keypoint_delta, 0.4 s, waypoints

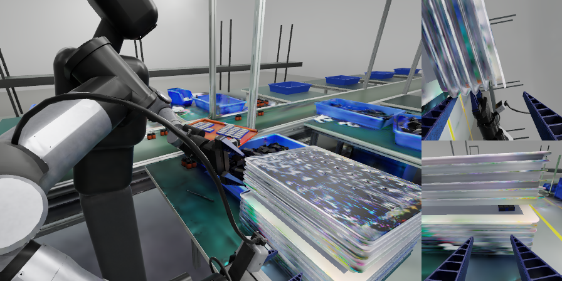R 159 419 316, 82 8 56, 56 0 -83, 61. L 92 329 545, 72 -2 -69, -12 -99 -10, 103. Camera 556, 0 40 92, 100 0 0

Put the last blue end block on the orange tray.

R529497462493502507501502502 L500500500500500500500500500
